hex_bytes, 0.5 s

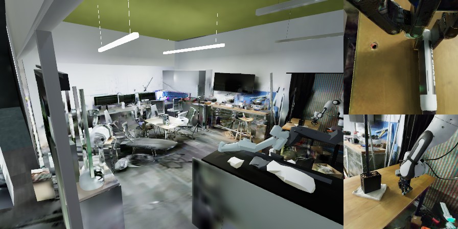R 3340 1214 3713, 0 100 0, -70 0 71, 17. Camera 1231, 0 25 97, 100 0 0

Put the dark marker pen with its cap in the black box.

8C78EC2C27D18D4813FED
